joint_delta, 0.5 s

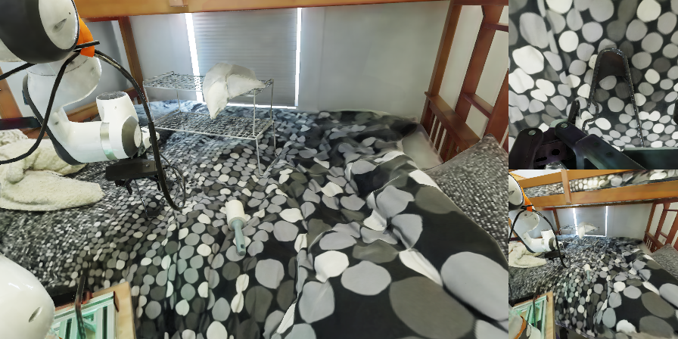R joints 39 14 28 -135 -12 159 -3, 531 -202 145, 21 -3 -98, 20 98 1, 88. Camera -341 -242 651, 81 -32 -49, -40 -92 -5

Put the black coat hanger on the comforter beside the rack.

R496487501486510507482501
